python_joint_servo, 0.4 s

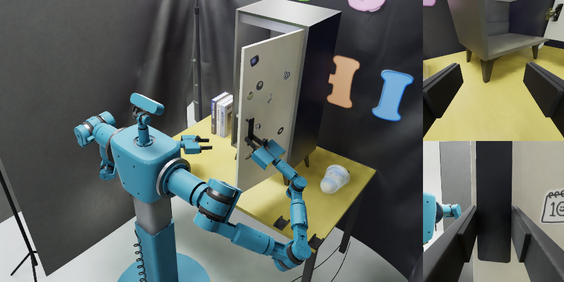R joints 140 -47 41 94 -12 51 -91, 407 -239 492, 1 94 34, 100 -1 0, 30. L joints -95 -72 138 -112 29 26 -43, 584 180 173, 82 -55 -15, -56 -83 -2, 66. Torso joints 201. Base. Camera -770 -1067 1454, 61 55 -56, 67 -74 0
right.servo_j([2.444, -0.818, 0.724, 1.636, -0.205, 0.887, -1.580])
right.gripper.move(0.030)
left.servo_j([-1.650, -1.251, 2.411, -1.954, 0.497, 0.461, -0.751])
left.gripper.move(0.066)
torso.move(0.201)
base.move(0.000, 0.000, 0.000)

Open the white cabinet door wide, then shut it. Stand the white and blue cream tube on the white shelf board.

right.gripper.move(0.024)
left.servo_j([-1.650, -1.248, 2.422, -1.952, 0.498, 0.461, -0.769])
left.gripper.move(0.067)
